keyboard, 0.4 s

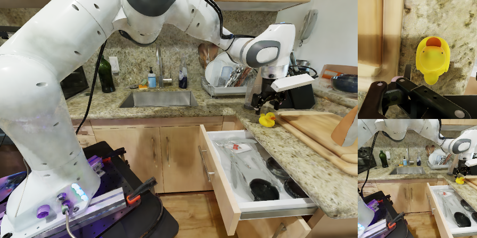R 406 276 597, 17 98 8, -97 18 -16, 87. Camera 346, 0 46 89, 100 0 0

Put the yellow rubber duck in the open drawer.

> d5 f29 w2
